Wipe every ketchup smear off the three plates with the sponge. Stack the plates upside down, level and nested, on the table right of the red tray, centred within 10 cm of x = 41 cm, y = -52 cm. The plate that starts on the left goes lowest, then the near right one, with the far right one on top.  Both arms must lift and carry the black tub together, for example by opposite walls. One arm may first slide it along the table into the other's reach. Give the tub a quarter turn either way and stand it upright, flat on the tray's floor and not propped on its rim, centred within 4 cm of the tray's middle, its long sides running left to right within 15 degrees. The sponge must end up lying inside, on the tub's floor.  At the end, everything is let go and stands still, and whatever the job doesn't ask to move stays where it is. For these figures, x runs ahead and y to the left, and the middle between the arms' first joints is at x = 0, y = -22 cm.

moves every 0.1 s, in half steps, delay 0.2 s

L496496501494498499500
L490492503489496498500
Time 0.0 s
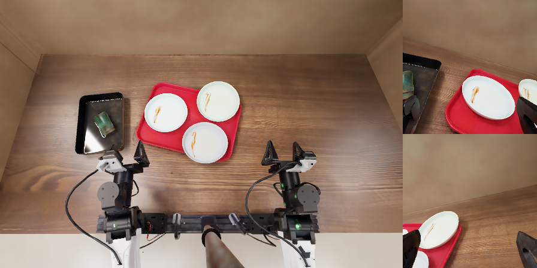C570 R567669305497501600596526502093 L440674305496508600596473506093

L477478509477490499500
L465456513473484500500
L455450522468482500500
L445454529465478503500
L438466537463478504495
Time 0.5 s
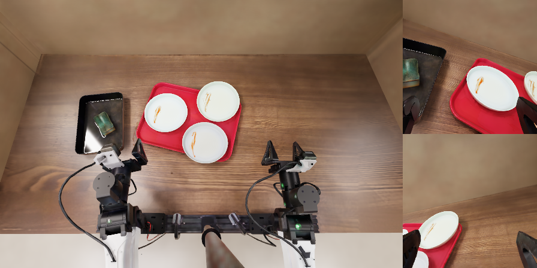C570 R567669305497501600596526502093 L437674307492529595594471516093

L436474541462478505495
L434486545465480505495
L433492547466482507500
L435500546469484508500
L436506545470484506500
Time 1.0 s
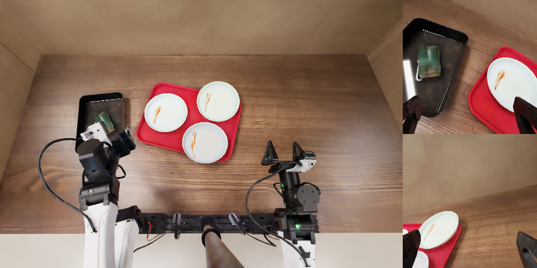C570 R567669305497501600596526502093 L426675315483558580591477536086

L438514541472486505500
L438516541475488506500
L439522538476488507495
L441528537477490506495
L443532533477490506500
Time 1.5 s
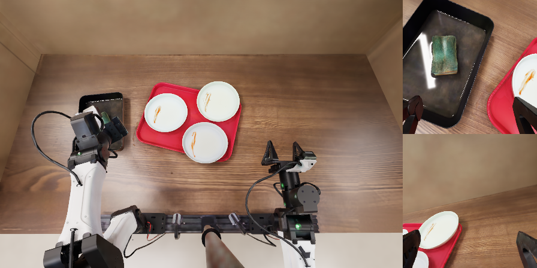C570 R567669305497501600596526502093 L417683323479577561587486547084

L445534529479492505500
L459518522486494505500
L461514518489494505500
L464510518490496507500
L461514518489496505500
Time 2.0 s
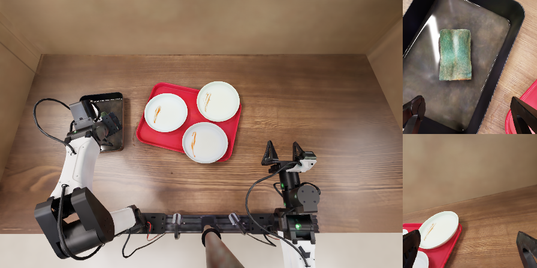C570 R567669305497501600596526502093 L410692328478585548585492552082

L466514514489496505500
L469508512493496507500
L472504512495498506500
L472502512496498505500
L472502512496498505500
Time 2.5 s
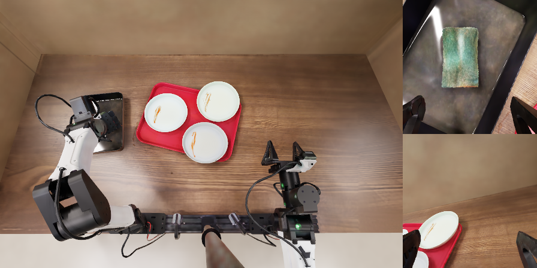C570 R567669305497501600596526502093 L407697330478588541584496554082

L473504510495498506500
L477500509497498507500
L477498506497498507500
L477496506499498506500
L479494508499498506500
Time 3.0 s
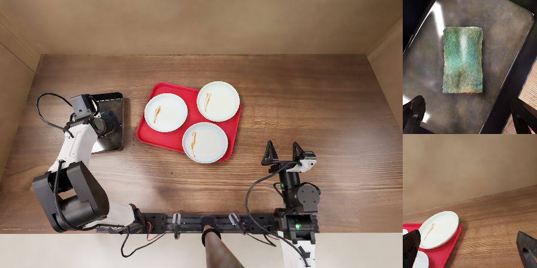C570 R567669305497501600596526502093 L406700331478590539584497555082

L480492507499498506500
L481490508500498507500
L481490508502498506500
L483490507
L485492506
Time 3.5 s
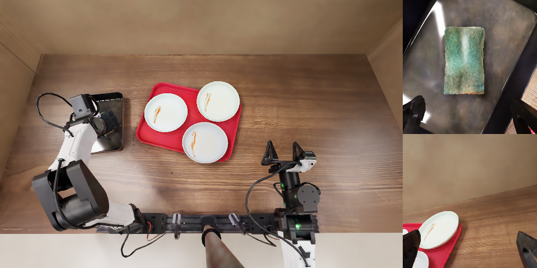C570 R567669305497501600596526502093 L405700331477590538583498555082

L488494504
L494498502
hold
hold
hold
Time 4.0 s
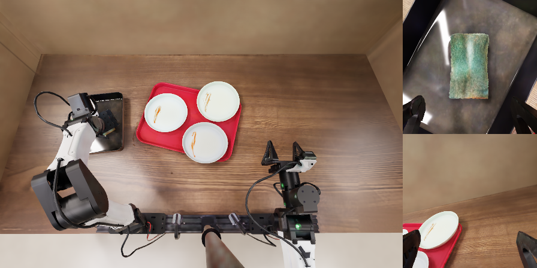C570 R567669305497501600596526502093 L403699331475589538583499556082

hold
R494490502494498502500 L496506505
R488482504491494504500 L493514510
R474456509480488509500 L486530518499498498500
R459426512476482512500 L481540526
R451412520474480516491 L480548527
R447416525473480517491 L483552524
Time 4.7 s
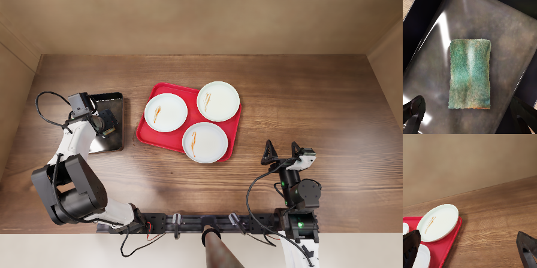C570 R565668306494515599596529502093 L401703335475589538583499556082

R447426533473482517491 L487544519
R445432537473482517495 L493536515
R443440540473484517492 L497520510
R442446543474484516494 L500510507
R439452546474486516492 L501504504
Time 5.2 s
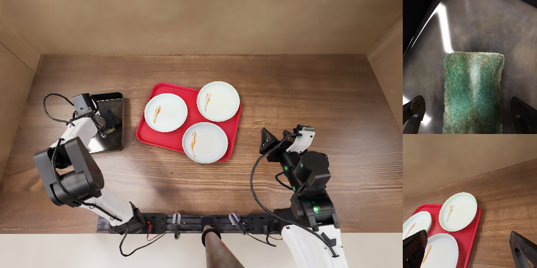C570 R557658312482536592593536504078 L397712338474589537582500557082

R438458547474486516495 L502502503
R436466548475488513493 L502502503500500497494
R436472548475488513495 L504502502500500497494
R434478549476490512492 L504502502500500497489
R434484549476490512495 L504502499500500497489
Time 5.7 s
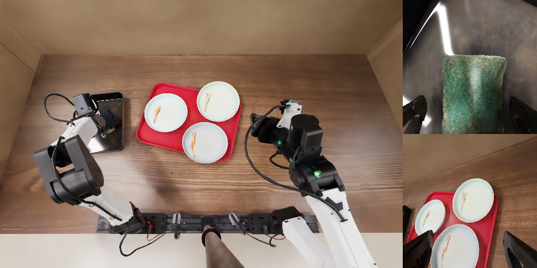C570 R546654321472555578590543502066 L397712339474589537582500557078

R434488545478492511494 L504502499500500497489
R434494545480492509500 L504502499499500498489
R432502543479492508493 L503494500499500498489
R433506540479494508495 L503484500500500500489
R433512537479494508494 L501458502500500500489
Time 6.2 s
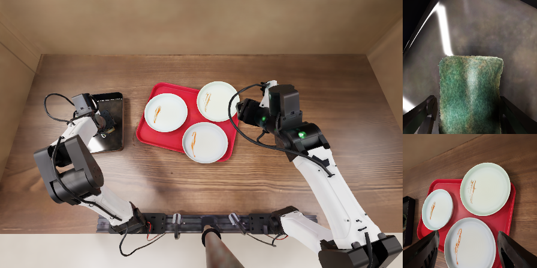C570 R534657331466569564589546497055 L397712339475589537582500557057

R434516535480494507500 L501432502503500500489
R435520533480494507494 L503406510507500503489
R434524532479494505500 L506384518511502505489
R435528529479496505495 L521388529513510505494
R434530527481496504500 L537406535513516505494
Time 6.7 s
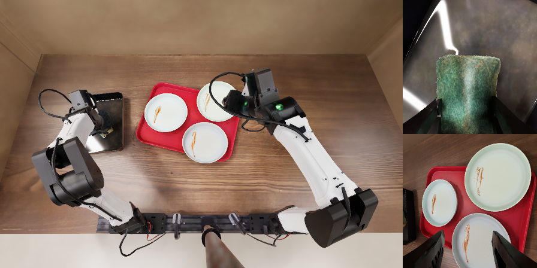C570 R523664338464579549589545492045 L398707337477592532582501557044

R436534523481496504495 L557432536510522503494
R437536522482496503500 L571446535507528503504
R438540520482496503500 L577450536507532503500
R438542517482498503500 L577450536510532503500
R439546514482498503494 L579454535510534503500
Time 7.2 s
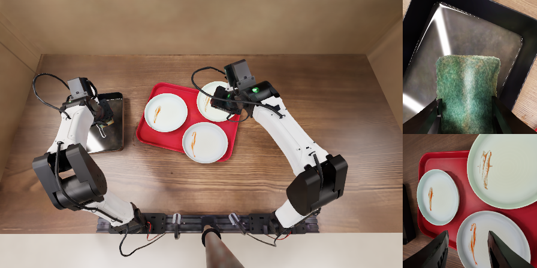C570 R513674342464586535589543487038 L405696342479591536587500549044

R442548512482498503494 L580458529508534501500
R443550509481498501494 L583460527508534501500
R444552508483498500500 L585464526508534501500
R443552506483498500500 L585468523508534501500
R445554502483498500500 L585472520507534500500
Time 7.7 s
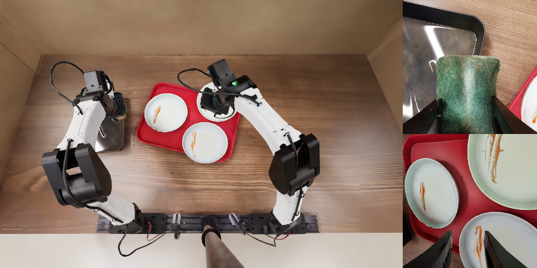C570 R504686344465591523590539482030 L419694348487591540595500531044

R447554501484498502495 L584476519507532500500
R450556499486498500495 L586480518507532500500
R456546497487498499495 L586488515506532501500
R463536497488498501500 L585494513506532501500
R470518499494500502500 L560494509506524501500
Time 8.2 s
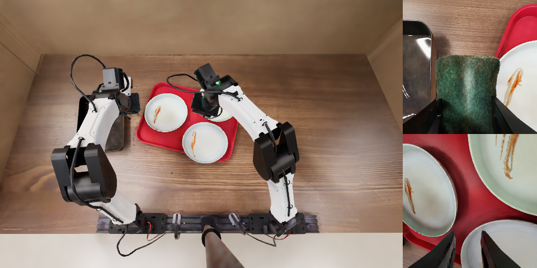C570 R496700344468594511592534479023 L436693352496590543599500511044

R477506502 L554500503504522499500
R481500501 L550508501503520500500
R481498501 L554512496500522500500
R483500500 L549518493497520500500
R487502499 L541522488497516500500
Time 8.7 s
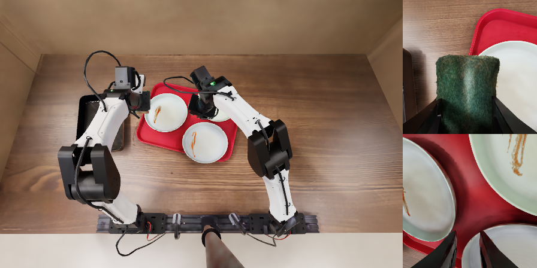C570 R494702344467594509591534477022 L445692354501588547600500498044

R492504499 L536522489497514500500
L536522485496514501500
L534524486494514499500
L533524484494512499500
L528524485494510499500
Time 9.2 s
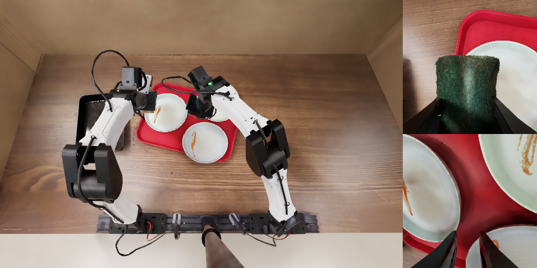C570 R492702344467594508591534478022 L449693355504588548600500493044

L527522483496510501500
L526522484496510501500
L523522484496510501500
L518520484496508501500
L516518484494506499500
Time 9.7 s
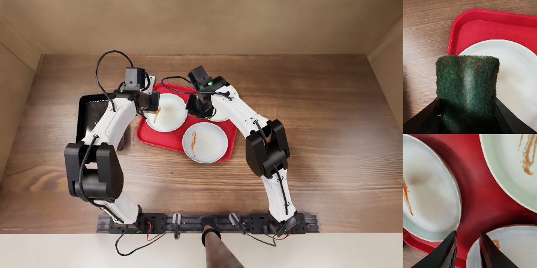C570 R492702344467594508591534478022 L452694355505588547599500490044

L516518484494506499500
L516518484494506499500
L516518484494506499500
L514514488496506501500
L509508491
L504504495
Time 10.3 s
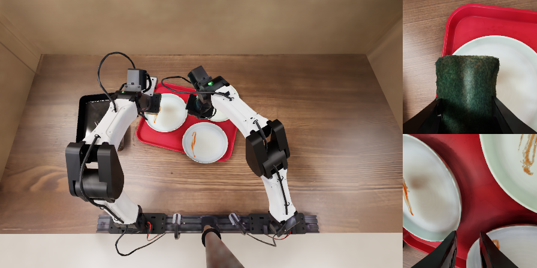C570 R492702344467594508591534478022 L454695354506589546599499487043

hold
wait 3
R497506502
R492514506
R484530509
R476542512
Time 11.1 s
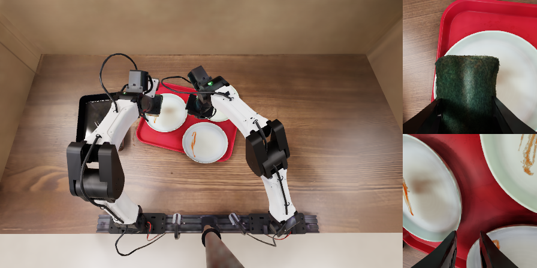C570 R492702344467594508591534478022 L454696353507589545599500486043

R473546514
R474542511
R476530512
R479522512
R482514513 L501500502
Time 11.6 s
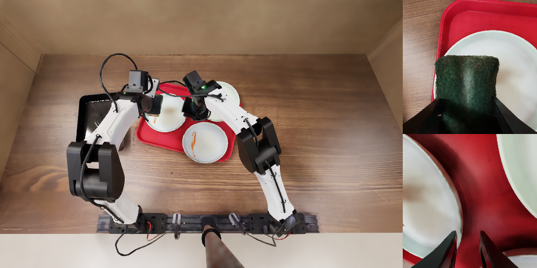C570 R487712345467594506592533478022 L454696353507589545599500486043

R488510511 L504504502
R493506510 L510520503
R497502510 L512536504
R500500510 L510558500
R499500508 L506574498496496501500
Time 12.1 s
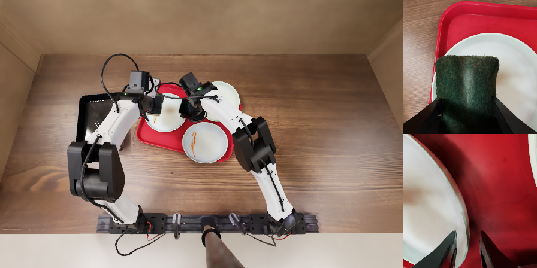C570 R484714346467594506591534478022 L456697354508588547599500485043

R500500510 L501576494493496500500
R500502507 L497570492493496500500
R501502504500500500477 L495554493498496501500
R501502502500500500477 L494542492503496500500
R501500502500500500495 L495530486507496500500
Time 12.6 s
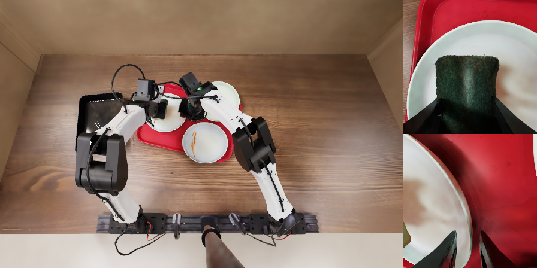C570 R484714346466594507591534478014 L457709354508588547599500484043

L494522482510496497500
L492520479506496498500
L491522477
L487524485486496500500
L484524492477494502500
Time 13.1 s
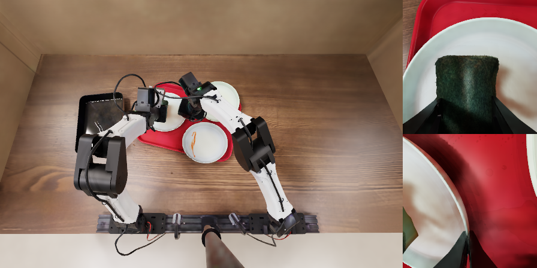C570 R484714347467594508591534477003 L457711354509582557599500484043

L486522500471496504500
L490520510469496505500
L493510510478496503500
L494502509485496503500
L498476504496496501500
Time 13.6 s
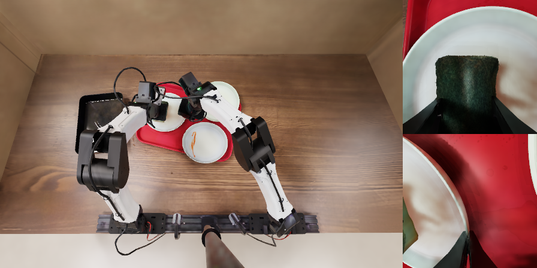C570 R484714347467594508591534478003 L457711354508590543599499484043

L500450503504496499500
R500496500 L493424500509496499500
R500494500 L486398498512496499500
R501492502 L486394505516496498500
R501482502 L476392505517496500500
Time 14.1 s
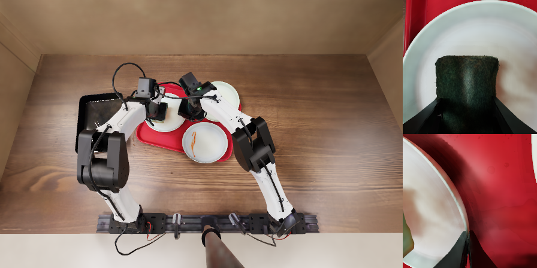C570 R484714346467594507591534478003 L457707350507592538599499484043

R501470502 L467392499514496500500
R501462504 L457394494512496499500
R499468506 L463412507514496500500
R499452506 L461406501514498500500
R501436504 L455400485512498499500
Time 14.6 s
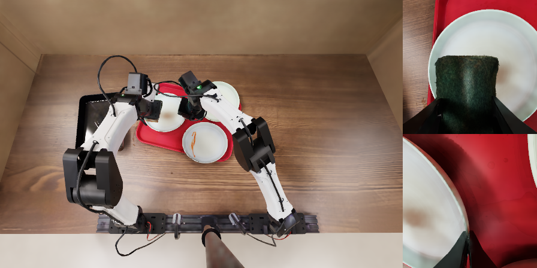C570 R484712346467594506591534477003 L453692346506591541599500485043

R497432510507500503498 L453400489512498499500
R496438512507500503498 L462404502516498498500
R500458507 L479434508514500500500
R500472507506500501498 L486456508510500497500
R502486503 L489464508509500499500
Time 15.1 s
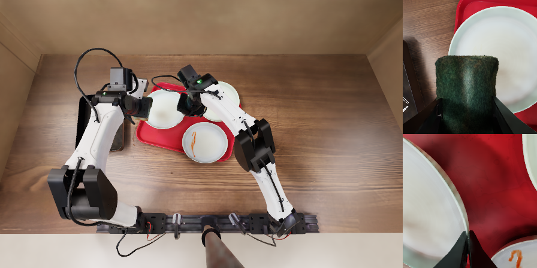C570 R483703346467594506591534477003 L447682342506591542599500486043

R501490502 L489466508509498499500
R501488502 L490466510509498499500
R504488502 L488466511509498499500
R502488503 L490468510509498499500
R502488503 L495476506507498500500
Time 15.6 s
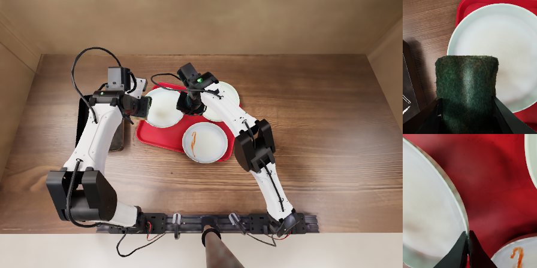C570 R483702346467594506591534477003 L446680343507590543599499485043

R501488504 L498490501
R502492503
R502492503
R501492502
R501492502
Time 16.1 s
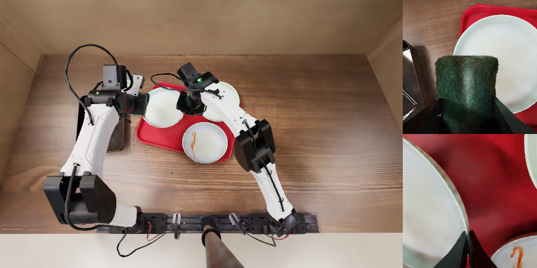C570 R483702346467594506591534478003 L446677343507589546599500486043

R501492502
R500492500
R500492500
R500492500
R500494500
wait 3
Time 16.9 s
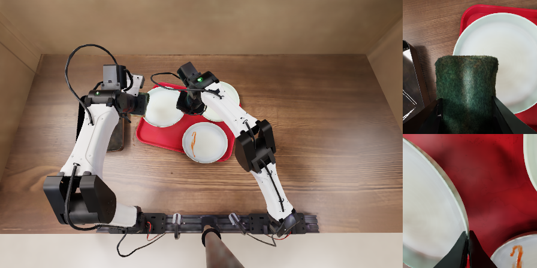C570 R484701347466594507591534478003 L446677343507589546599500486043

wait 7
R510496500502498496498
R518488502506496491498
R538468505511490480498
R556450507516484471498
R564428521525480470498
R568418530531478468498
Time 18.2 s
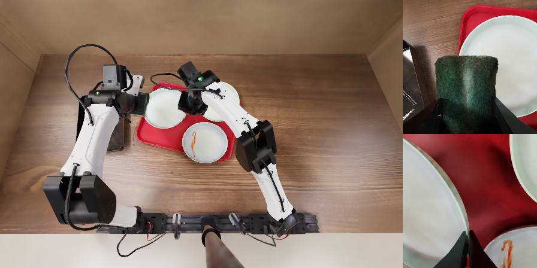C570 R487699345473596506594528481002 L446677343507589546599500486043

R578416533533476464498
R586422535533476460498
R590430534533476457498
R592436533532476455498
R594438529531476454498
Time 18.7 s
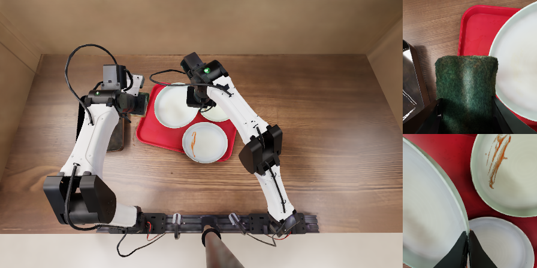C570 R502685348494598520600506501003 L446677343507589546599500486043

R599448523526476450498
R599458523525476448498
R599462523525476448498
R575476516517484461498
R574474514516484460498
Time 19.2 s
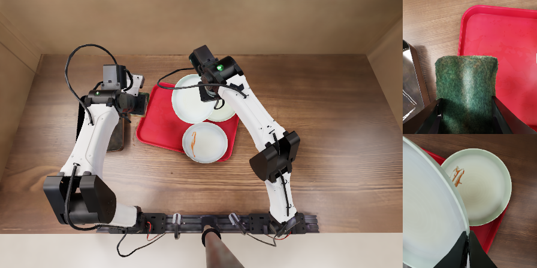C570 R517672352513591540597479516003 L446677343507589546599500486043

R578474516517484458498
R590472517520480452498
R599466516520480449498
R601466514521480446498
R600470513520480445498
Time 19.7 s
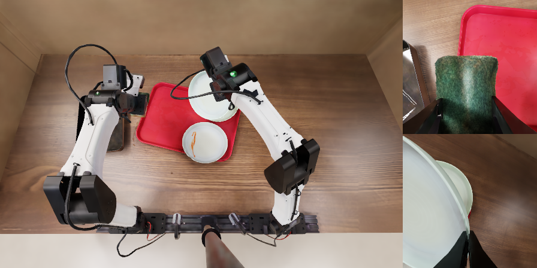C570 R529666355524580555589459522003 L446677343507589546599500486043

R600476510516480442498
R599482506513480442498
R598490507512480440498
R594500505512480440498
R593512503508480438498
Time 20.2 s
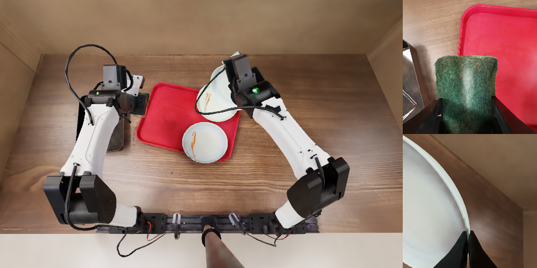C570 R546657360534558574571433520002 L446677343507589546599499486043

R590524502503480439498
R588534504503480439498
R582540505503478442498
R576548507501474443498
R569552510500472444498
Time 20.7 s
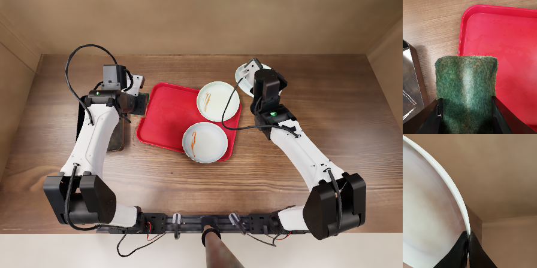C570 R564655362540529587545411509002 L446677343507589546599499486043

R558556513501472446498
R546562514502470447498
R526586516495472455498
R509610516488474459498
R492610513486480473498
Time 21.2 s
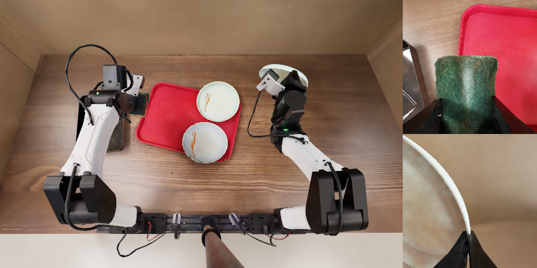C570 R582656363535499594511401495002 L446677343507589546599499486043

R489606508486486483498
R491590504485490493498
R494578502488494496498
R498562501489496498498
R500554503490498500498
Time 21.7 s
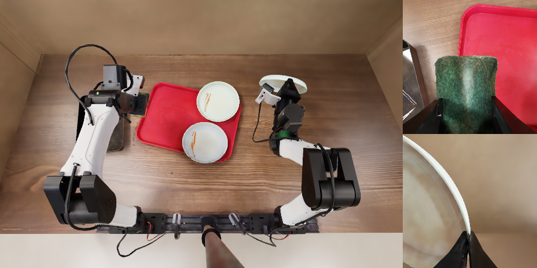C570 R581668363527497596499400497002 L446677343507589546599499486043

R500548503488498501498
R501544504490498503498
R499542498490498503498
R498544494490498503498
R495544476490498503514
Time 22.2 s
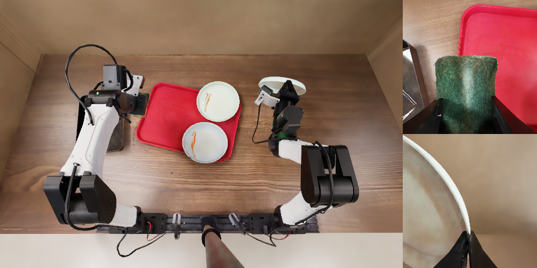C570 R580669363526498596499400498002 L446677343507589546599499486043

R491542463491500501512
R484542450490500503517
R484538443488500504509
R478540442485500506512
R478546445480500509507
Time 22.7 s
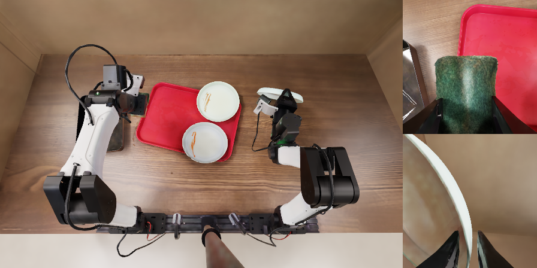C570 R580677355526505596499400506022 L446677343507589546599499486043

R481558449472502512505
R485560454469502515500
R485560462466502517500
R485560464462504519500
R484558467463504521500
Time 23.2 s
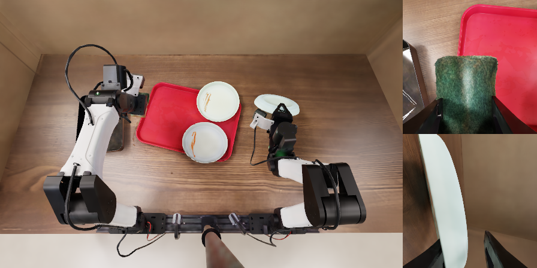C570 R577690344525528593502404529031 L446677343507589546599499486043

R483550473466504521500
R482540481471504521506
R478532486473502521506
R476522487481502518505
R474518487489502515500
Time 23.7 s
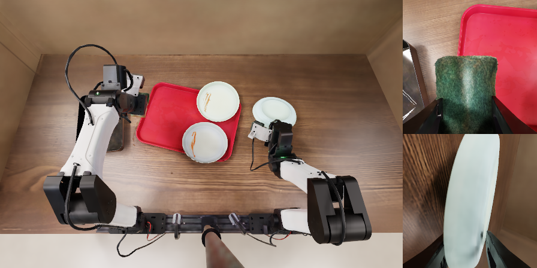C570 R576705334525559577511420559037 L446677343507589546599499486043

R473510482496500512500
R474510474500500510500
R476492463499500508500
R478476455497502507500
R481450467500502507500
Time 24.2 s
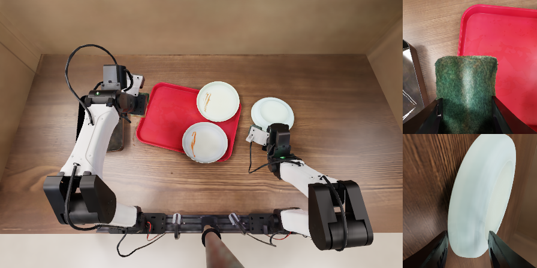C570 R573707329521565573514424563039 L446677343507589546599499486043

R487440475502504506500
R492458489
R492462506507504503500
R494476512504504502500
R494486509
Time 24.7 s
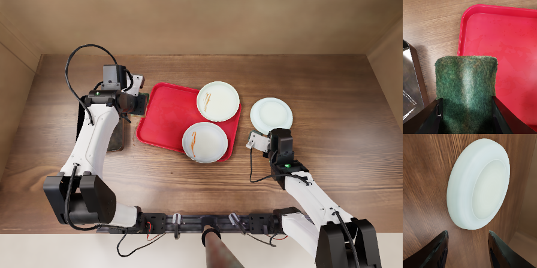C570 R571699323520566573515425564039 L446677343507589546599499486043

R494488512
R494488512
R493490510
R493490510
R496494508
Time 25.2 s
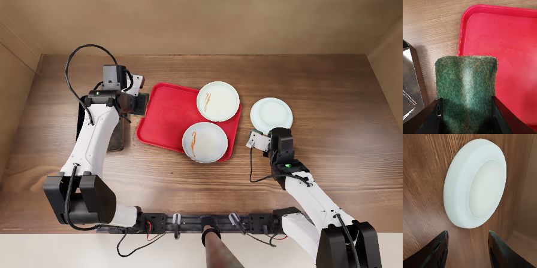C570 R571698322520566573515425564039 L446677343507589546599499486043

hold
hold
hold
hold
hold
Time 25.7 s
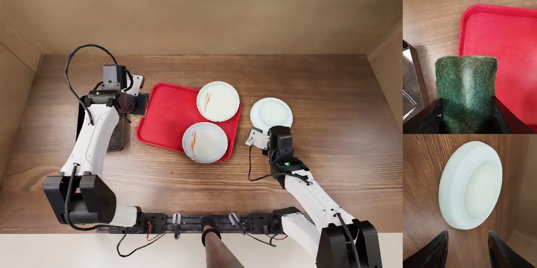C570 R571697324520565573517424563039 L446677343507589546599499486043

hold
R494500499499500506500 L510502500497500500500
R490498500498504511500 L517504500
R480496502497510524500 L538510498494502499500
R471492504498514536500 L554516493494502499500
R462492502495518545500 L569520490493502500500
R457494501494520551500 L571524486491498501500
